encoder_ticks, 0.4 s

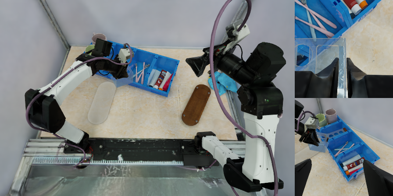R joints 6 50 88 -42 -33 0, 218 -195 478, 78 62 -7, 62 -79 -5, 85. L joints -23 87 75 -35 28 25, 335 88 210, 36 -67 -64, -87 -49 2, 12. Camera -184 -14 874, 49 -1 -87, 1 -100 2
2112,2617,3051,1573,1678,2047,85,1785,3033,2905,1645,2367,2336,12

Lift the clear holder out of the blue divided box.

2112,2617,3051,1573,1678,2047,85,1692,2898,2668,1735,2508,2485,0
